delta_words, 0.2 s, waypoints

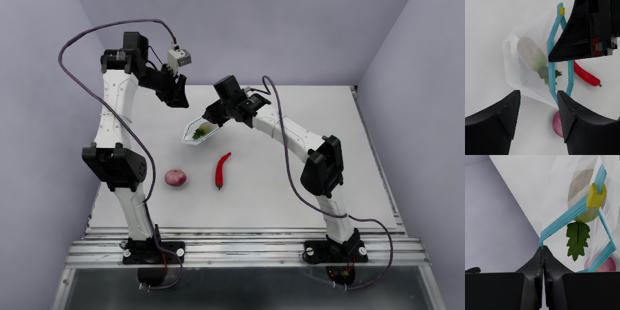R -95 656 549, -47 67 57, 46 74 -49, 1. L -164 575 546, 65 67 34, 57 -14 -81, 45. Camera 856, 0 86 50, 100 0 0

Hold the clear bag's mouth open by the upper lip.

R right 13 up 26 near 2 tipaway 11 cw 1 tipright 7 close 1 L right 1 tipaway 0 open 1
